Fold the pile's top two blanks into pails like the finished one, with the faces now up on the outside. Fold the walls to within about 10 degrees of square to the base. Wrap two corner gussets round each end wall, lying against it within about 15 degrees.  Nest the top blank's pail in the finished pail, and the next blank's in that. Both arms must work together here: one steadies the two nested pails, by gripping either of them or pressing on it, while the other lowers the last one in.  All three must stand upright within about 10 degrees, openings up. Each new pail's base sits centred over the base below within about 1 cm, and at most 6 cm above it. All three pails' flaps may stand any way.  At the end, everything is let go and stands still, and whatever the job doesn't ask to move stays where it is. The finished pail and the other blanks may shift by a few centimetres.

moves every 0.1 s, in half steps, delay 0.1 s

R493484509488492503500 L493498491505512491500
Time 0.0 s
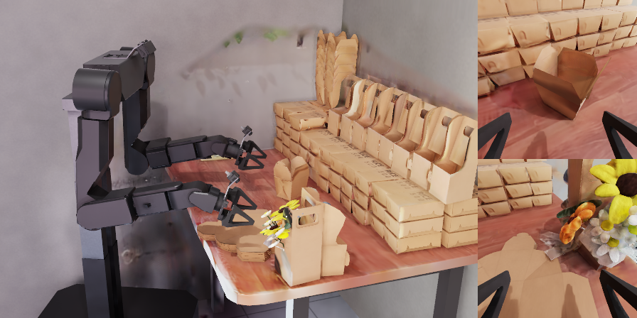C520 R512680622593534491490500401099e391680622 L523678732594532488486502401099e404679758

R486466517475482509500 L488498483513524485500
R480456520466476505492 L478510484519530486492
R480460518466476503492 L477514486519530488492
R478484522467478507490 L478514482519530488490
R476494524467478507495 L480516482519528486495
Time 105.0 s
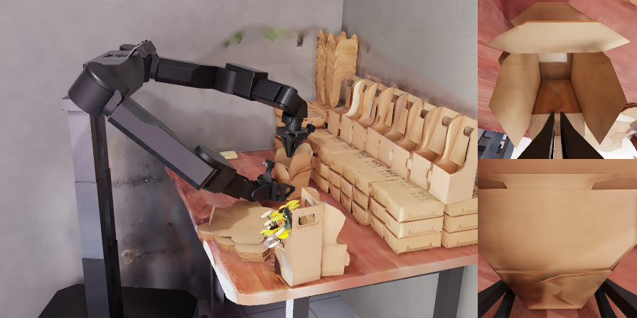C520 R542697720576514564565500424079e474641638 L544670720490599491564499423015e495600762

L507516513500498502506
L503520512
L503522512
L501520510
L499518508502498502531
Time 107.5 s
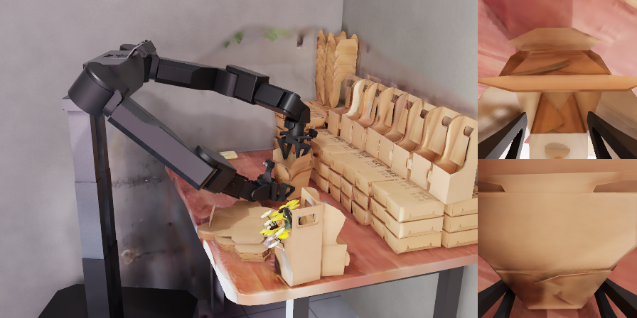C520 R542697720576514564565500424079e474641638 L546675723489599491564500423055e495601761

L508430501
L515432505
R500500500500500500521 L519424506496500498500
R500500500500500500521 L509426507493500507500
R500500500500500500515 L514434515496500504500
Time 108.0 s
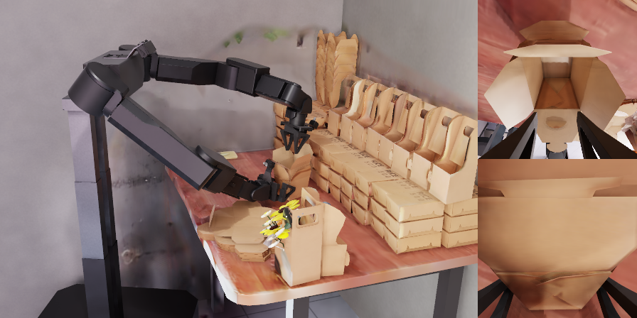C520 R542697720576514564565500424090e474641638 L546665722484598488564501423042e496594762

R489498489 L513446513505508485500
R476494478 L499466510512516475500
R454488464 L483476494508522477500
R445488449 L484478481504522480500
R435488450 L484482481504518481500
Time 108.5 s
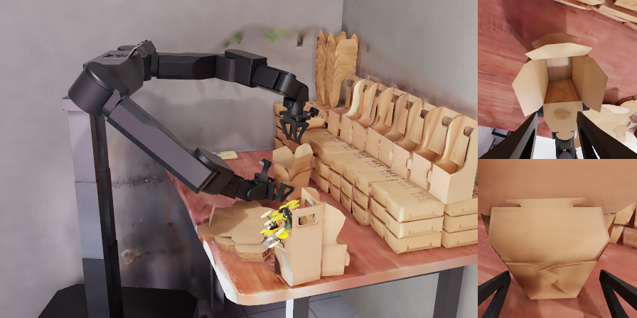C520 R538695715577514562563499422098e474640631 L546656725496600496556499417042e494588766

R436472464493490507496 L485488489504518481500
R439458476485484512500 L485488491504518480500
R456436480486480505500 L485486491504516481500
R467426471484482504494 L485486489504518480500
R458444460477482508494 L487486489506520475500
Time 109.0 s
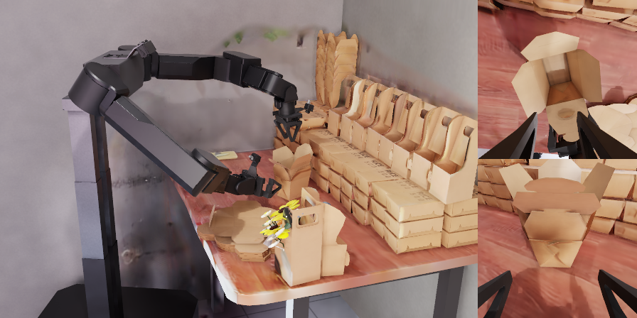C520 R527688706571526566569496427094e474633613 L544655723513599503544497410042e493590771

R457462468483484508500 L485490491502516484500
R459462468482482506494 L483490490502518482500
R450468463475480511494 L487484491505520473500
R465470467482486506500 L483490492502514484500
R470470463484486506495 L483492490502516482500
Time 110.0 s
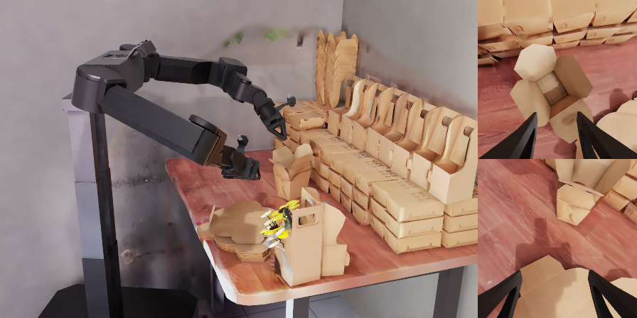C520 R507676686542566563588487455072e476603592 L539651720556583504513497401043e488598780

R451492447471480511491 L471506493505524473500
R452496444471480511494 L473506493507522471500
R448504443471480513491e479476468 L473504493507522471500
R450506441471482513494e477486466 L471506493505524473500
R457504446475484512491 L472506497505522473500
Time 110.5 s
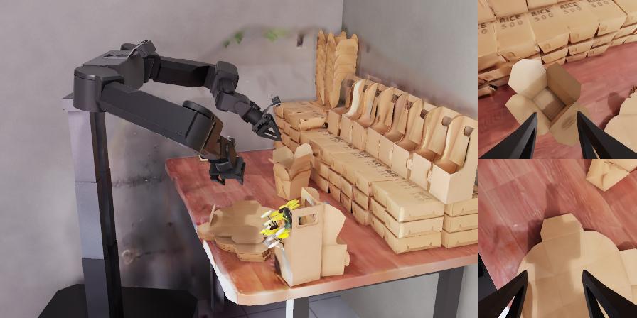C520 R493677673522585548596489476058e473593587 L534651717577564496493502400043e485604784

R451508451473482513495 L474508501507520473500
R453506448471482511491e488490483 L473510493507524473500
R448512445471482513494e484504479 L473510495505522473500
R451512449475484514491 L474514501506520475500
R449516451473482515495 L476514498508522475500
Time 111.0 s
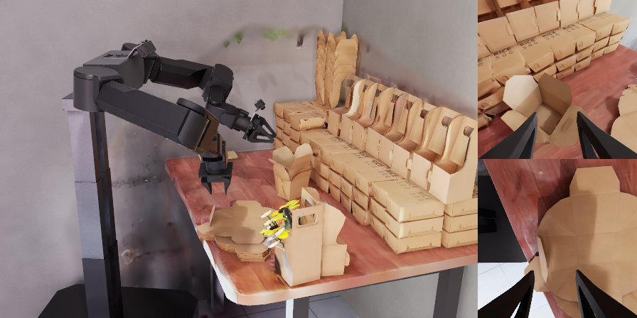C520 R482680660505596527600496493044e470591582 L530651715589541482475512404043e482608788

R467510471483488510500e491516487 L476514498509522473500
R487500491494496503500e486526481 L478514500507520473500e478526520
R499496506 L478520500508520475500e476526520
R496502496 L483526510510518477500
L487520509513520473500
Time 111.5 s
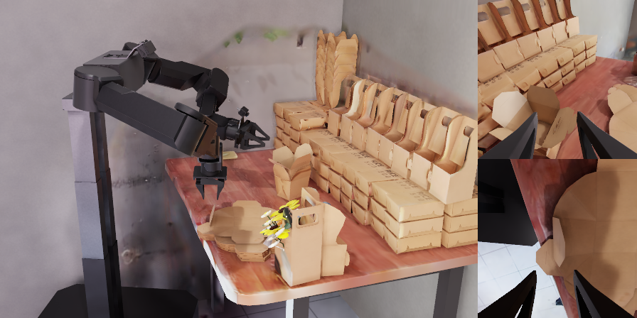C520 R477682655499599517600501500040e469593581 L523653711591518463459525412043e478613792

Re489518487 L489520507512518475500
Re486520485 L486524505514520475500
R496502500 L486524505514522475500
L489526509514520477500e482510518
L489524509516520476500e480512518
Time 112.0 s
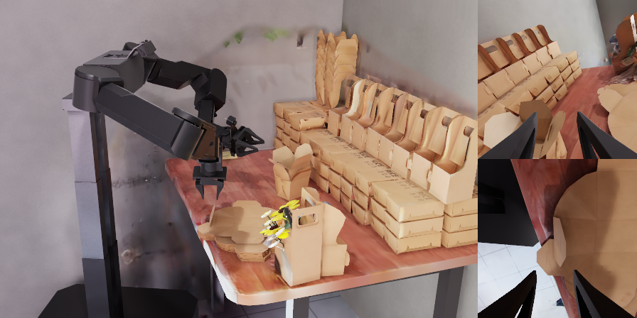C520 R476682655498598517600502499040e467595579 L517656709583499444449543425043e476615793

L489528511516520478500
L493518509516520474500
L490526505518522478500
L490524503518524478500e485500515
L494518505520524478500e482498520
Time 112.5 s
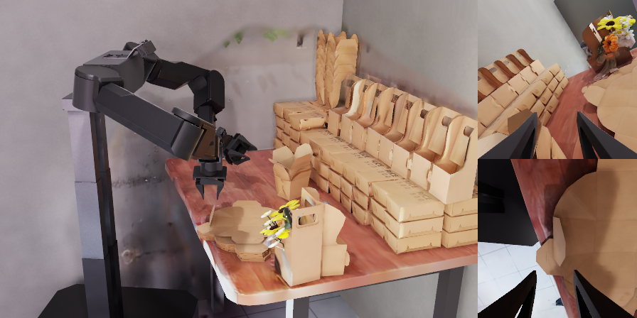C520 R477681655499599517600501500040e467595579 L510662706566493425444561445043e474616795

Re493510495 L501520514518518482500
Re493510493 L495522507520522482500
L492524501523526484500
L496520500523524488500e491488515
L502514502521518490500e486494519
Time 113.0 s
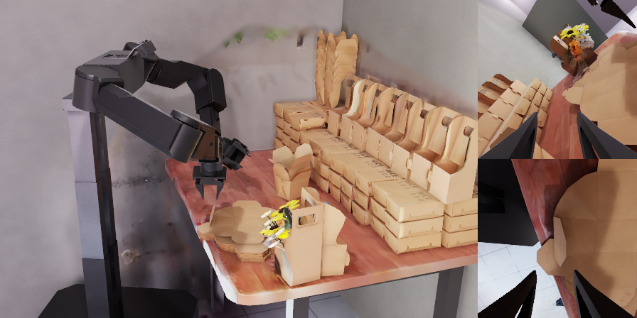C520 R476681655499598517600501500040e466597578 L503669705543500410442576472043e473615797

L511504509513510491500
L505508508511510493500
L506506503510508495500
L506504501512508495500e493494509
L504504502512508495500e493496509
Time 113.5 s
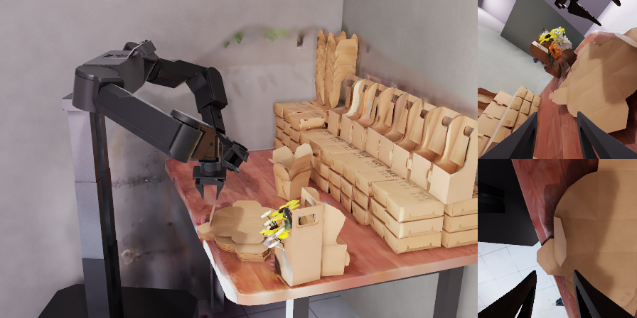C520 R476681655499599517600502500040e466597578 L500674704531510405441580489043e471614799

L515494505507504493500
L509500505508504495500
L515496505
L517490506
L515492505
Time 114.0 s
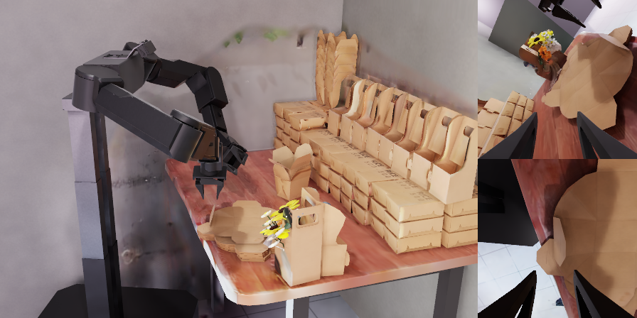C520 R476681655499598517600501500040e466597578 L499675703526514405442581496043e471614799

L515490505
L515492505
L513494505
L507496505
L504496504
L504496502
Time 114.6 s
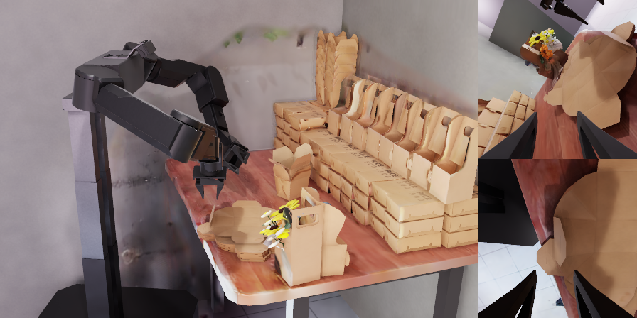C520 R476681655499598517600501500040e467597579 L500674704527514405443582496043e471613800

L502498498
hold
R502516504499498510500
R507534507496498522500
R519546510493502527493
R524548518492500525493
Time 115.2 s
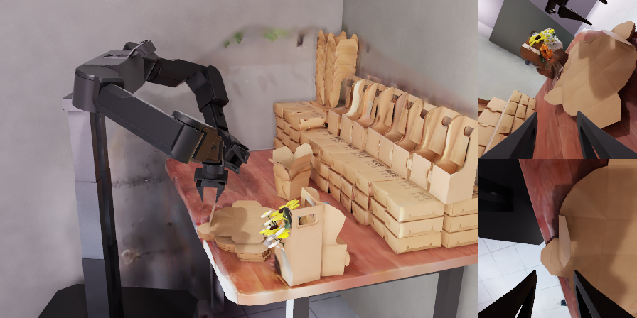C520 R476684655489598516599511501039e468598580 L501674704527514405443582496043e471613800

R511552511493500515486
R504550504494502505490
R490542503498500502495
R491532507e501530510
R493526507e501526510
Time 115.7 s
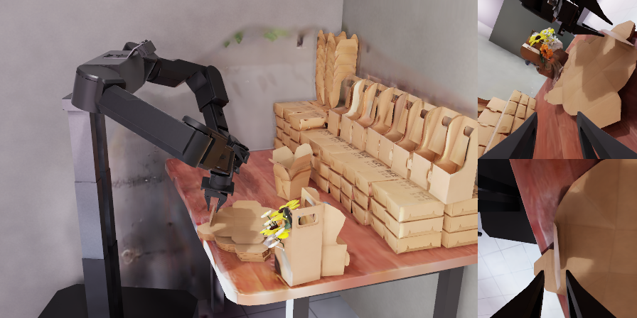C520 R477694656480597514598520500023e472603587 L501674704527514405443582496043e471613800

R495520511
R503512512500500500490
R503512512500498500490
R501516514500498500494
R499518512
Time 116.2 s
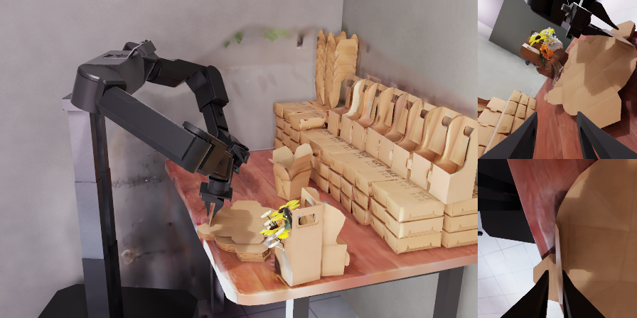C520 R476698656479597513598521500013e472607587 L501674704527514405443582496043e471613800

R499512510500498500486
R499506508500498500486
R501504508
R501504508
R501504508
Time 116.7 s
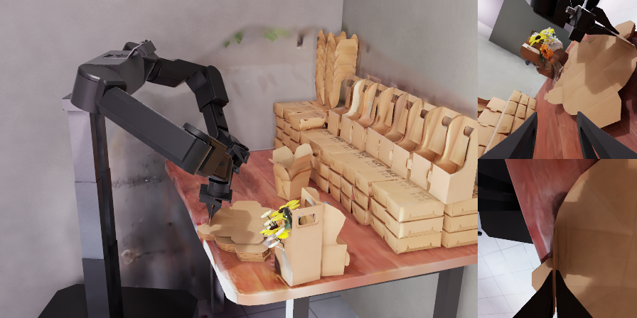C520 R476699657479597514598521500002e472608588 L501674704527514405443582496043e471613800

R501504508
R501502506
hold
hold
hold
R504472498501498490499 L500504498
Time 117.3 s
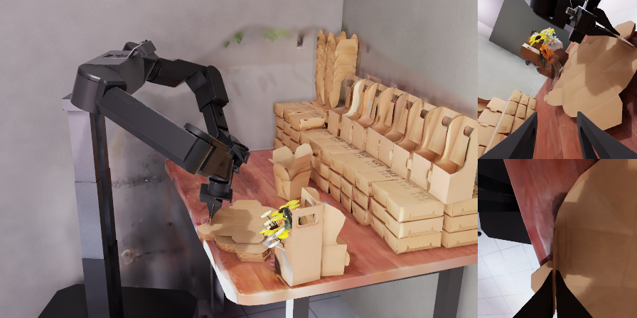C520 R476699658480597514598520501002e472608589 L501674704527514405443582496043e471613800

R510442495502496480499 L500506496
R504418496504494478499 L499510494
R513408485505494471499 L497510490
R517408486507492465499 L497510486
R507428491506494475499 L493510487e496518498
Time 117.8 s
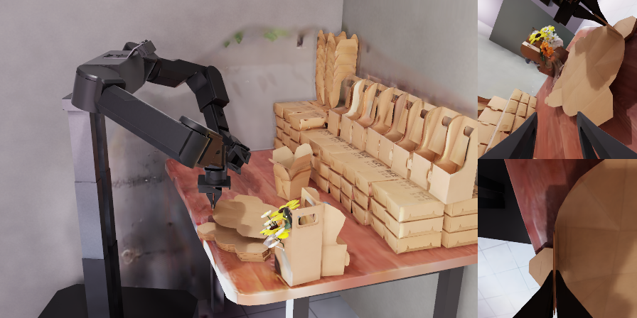C520 R479688657497599513600502505002e470602584 L502675705528515405444583496043e471613799

R505428493506494475499 L493512489e494520499
R513424491505494467499 L493514491
R509436489506496475499 L491514495
R507442489506496477499 L491512491
R509446491504496476499 L489512489
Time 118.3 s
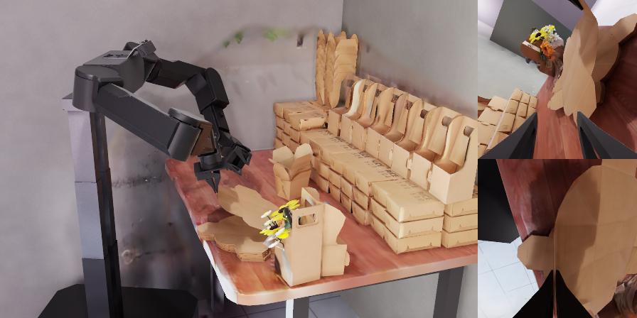C520 R481676655518597516598480510002e465595577 L503676704529514405444583496043e471615799

R509440489504496476499 L491514487
R507454491504498483499 L489512489
R503462494503498488499 L489510491
R507464491503498486499 L489510491
R509462491502498484499 L489510491
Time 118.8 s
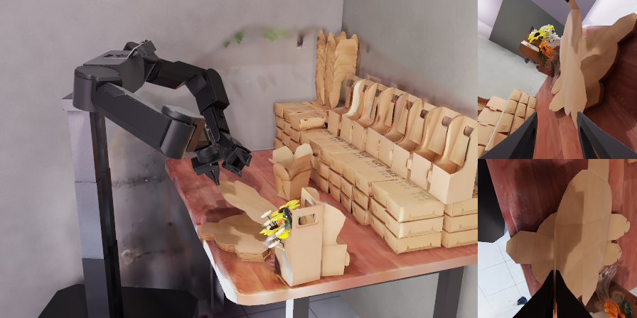C520 R483669654531593518593467513002e462592573 L503677703528514405444583496043e471616799

R507466489503500486499 L489510489
R505466493503500488499 L491508491
R505466493503500488499 L496504496
R507466491503500488499 L498504498
R505470491503500490499 L498504498
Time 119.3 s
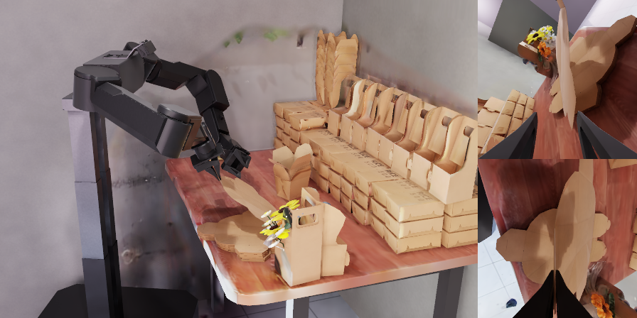C520 R484664654539590520590458514002e460591572 L502678702528514405443582496043e471617798

R505476491501500492499 L498504498
R503480494
R502482496
R502482496
R504482496
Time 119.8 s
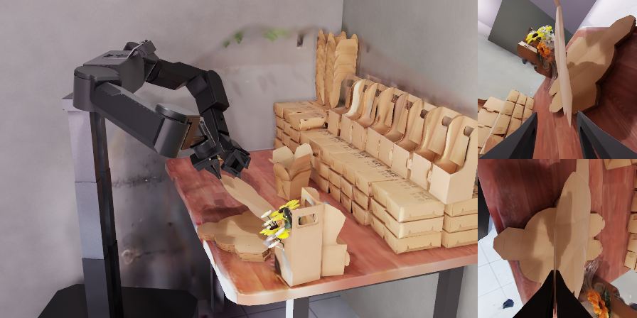C520 R484663653541589520589456515002e459590571 L502678702528514405443582496043e471617798

R503486494
R502494496
hold
hold
hold
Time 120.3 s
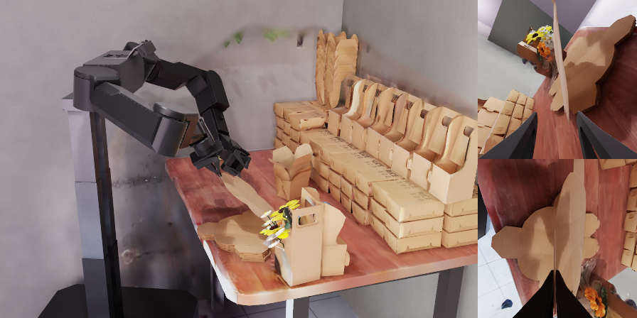C520 R485661653542588521588455514002e458590570 L502678702528514405443582496043e472618797

L498514480495496509500
L496528462492492519500
L500526444493496515487
L511512445498500504487
L524500455500500498492
L521500466
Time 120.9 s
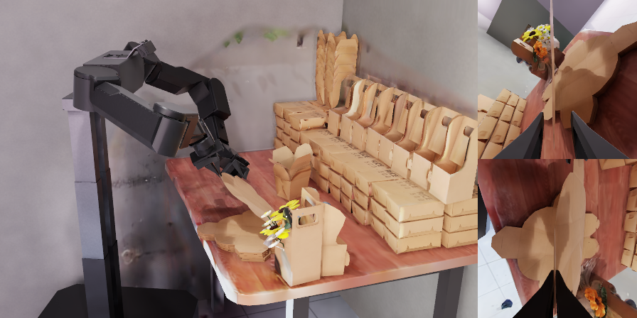C520 R485661653542588521588455514002e458590570 L501683692528513405437577492029e475624790

L518500478
L516498482500498500493
L517498484500498500493
L514496483500498500495
L513496485
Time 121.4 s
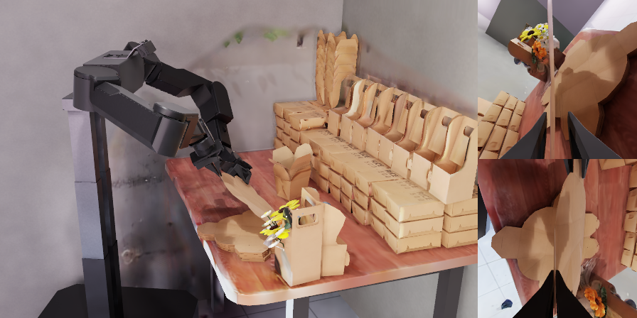C520 R485661653542588521588455514002e458590570 L504684686529513405437577492022e477626786

L511494487e500506496
L511496491e500506498
L509496491498498498492
L503502492500500500492
L503502494500500500481
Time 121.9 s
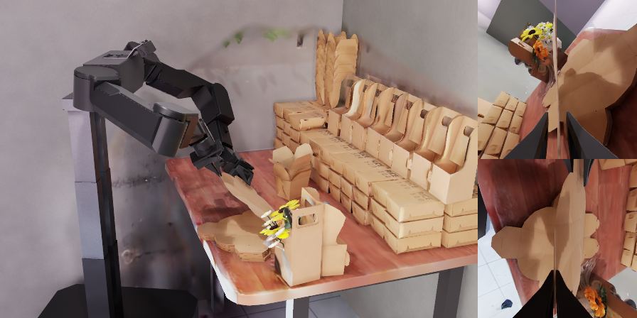C520 R485661653542588521588455514002e458590570 L505684683529513405437577491017e478627784

L504498500500500500486
L504498502
L504498502
L504498502
L504498502
L504498502
L504498502
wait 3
R495484494514504495499 L502470504504494496499
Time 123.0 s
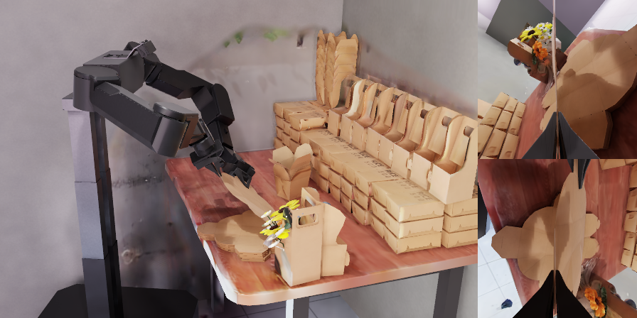C520 R485661653542588520588455514001e457590569 L505684682529513405437577491002e478627783

R489470489525506488499 L502440504505490489499
R485474485521506490499 L496438504501496490499
R483480492523506492499 L491442511503494492499
R485482495529506487499 L493438511507490491499
R485486493522506494499 L491448509503496494498
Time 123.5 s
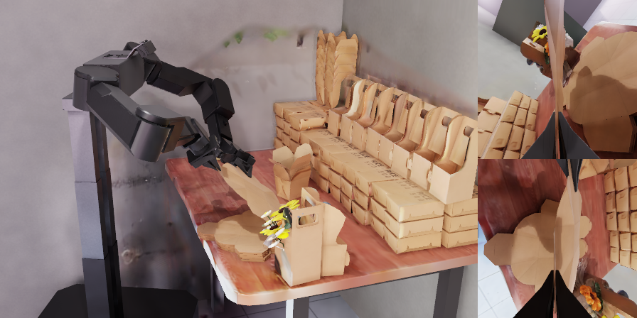C520 R484655650553578533583444502001e448590562 L508672682538514409444582489002e478622786

R487488495522506494499 L489450507503496492498e490482525
R494490503529506489499 L493446511505490489499e487482527
R490492499535508489499 L491434509505490487498
R490494503535508491499 L489438507507490487498
R499496508535508491499 L493440507507490487498
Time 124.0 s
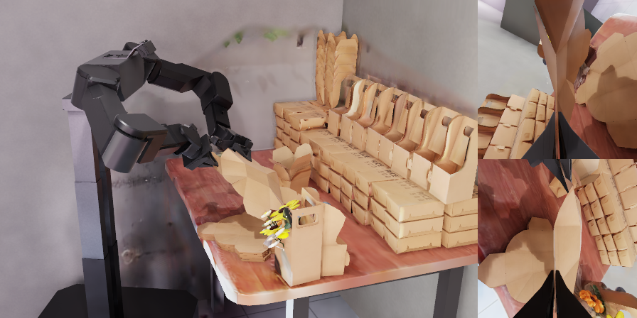C520 R483651650563561548575437482001e437595556 L508659682547514413453588489002e478616790

R501498512535508491499 L491448507507490487498
R504502516535508492499 L491452507507490485498
R508506519535506492499 L491458507507490487498
R512506525535506492499 L493464511507488487498
R519508526536506494499 L495466511509488485498
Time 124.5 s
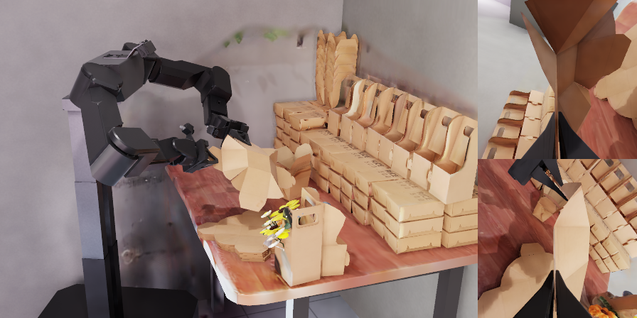C520 R483649654571537560568440458001e433604555 L508645682558512419466593489002e479611791

R521510532536506496499 L497474510509488487498
R523508534538508498499 L497476508509488487498e496500504
R524508536538506498499 L497482506509488487498e498506500
R524508536538506500498 L496486504507486487498
R524508536538506502498 L496496504507486487498
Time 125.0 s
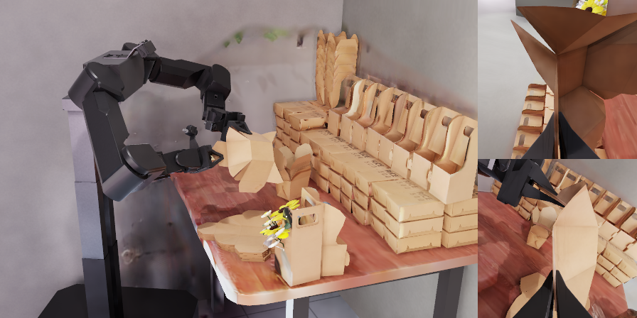C520 R487648662574513566563455437002e438616561 L508637683568508428480598492002e479609791

R524506538539506504498 L496500502509486487498
R516508523520504504498 L496508504508492495498
R516506519519502504498 L496510502506494495498
R516504519522502504499 L496506504505492493498
R518502522522504504498 L497510506507490493498
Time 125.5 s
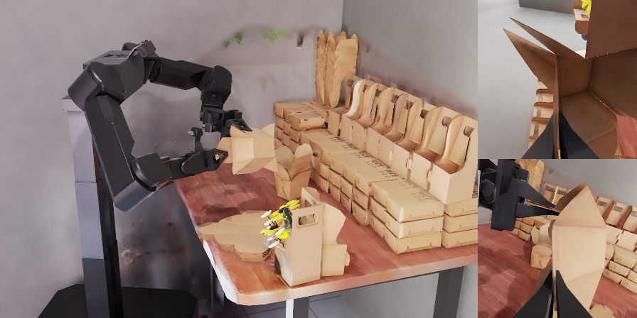C520 R491648668575498566563473427002e441626566 L509635683575504434491599495003e481610789

R512506517515504505498 L494512505506494497498
R509504511513502505498 L494512503504496498498
R509504513515502505498 L494512503504496498498
R514504515515502505498 L496514504506494497498
R514504515515502505498 L496514504506494495498
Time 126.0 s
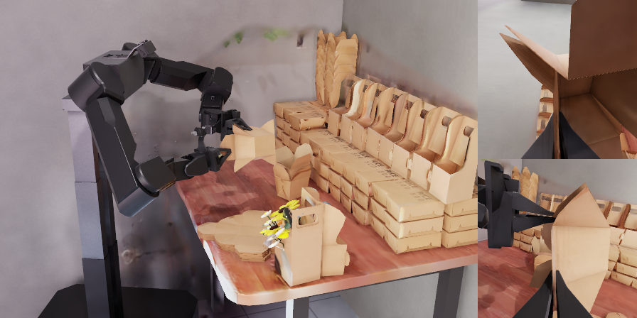C520 R493647672576491565563484424002e442631570 L509634683579501439496600497003e482611787

R511502513515502505498 L496514504506494495498
R509506509513502505498 L496518504506496499498
R507508505506502503498 L497516506
R506508503 L496516504
R504508502 L496516504
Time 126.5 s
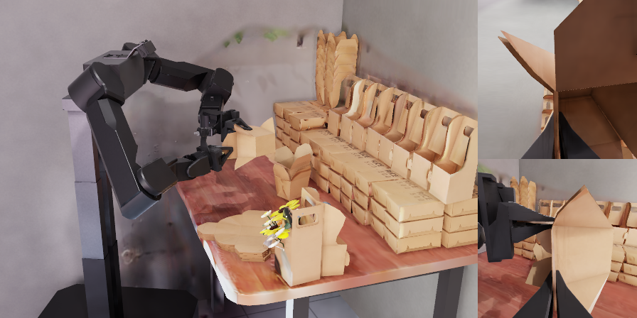C520 R494646674576487564563491423002e443634572 L509634683581499441500600498003e482612786

R504508502 L496516504
R504508502 L496514504
R504508502 L496514504
R506506499 L496510504
R506502497 L498506504
